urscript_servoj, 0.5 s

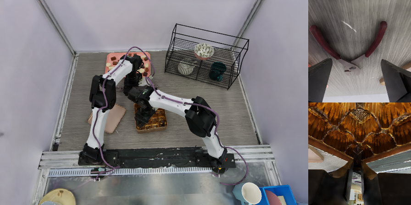R joints 58 122 99 -64 -8 94, 173 87 73, -10 12 -99, -58 -81 -4, 14. L joints -21 138 116 -71 0 70, 426 182 26, -4 2 -100, -100 1 4, 87. Camera -133 0 939, 45 2 -89, 2 -100 -1
servoj([1.0142, 2.1307, 1.7358, -1.1247, -0.1409, 1.6388]) # right
rq_move(215) # right
servoj([-0.3687, 2.4018, 2.0227, -1.2352, -0.0052, 1.2211]) # left
rq_move(3) # left

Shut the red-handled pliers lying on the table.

servoj([0.9921, 2.1640, 1.7025, -1.0750, -0.1998, 1.6000]) # right
rq_move(255) # right
servoj([-0.3677, 2.3916, 1.9760, -1.1589, -0.0018, 1.2135]) # left
rq_move(0) # left
